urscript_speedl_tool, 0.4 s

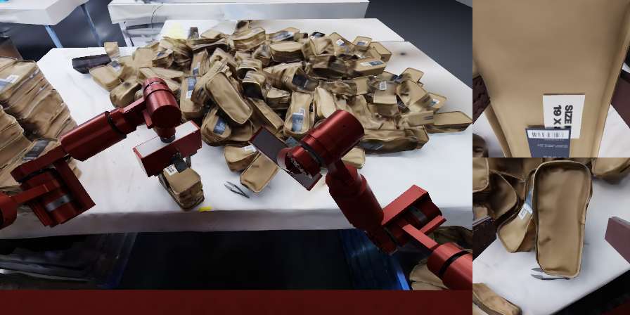R 107 472 416, 2 73 68, 77 42 -48, 93. L -175 552 401, -5 100 3, -75 -2 -66, 74. Base. Head 0 49. Camera 653, 0 76 66, 100 0 0

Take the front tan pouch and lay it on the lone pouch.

speedl(in_tool([-0.019, 0.017, 0.014, -0.07, 0.18, -0.11]), a=5) # right
rq_move(0) # right
speedl(in_tool([0.000, -0.001, 0.065, 0.00, 0.00, 0.00]), a=5) # left
rq_move(164) # left
set_base([0.000, 0.000, 0.000])
set_head([0.00, 0.00])
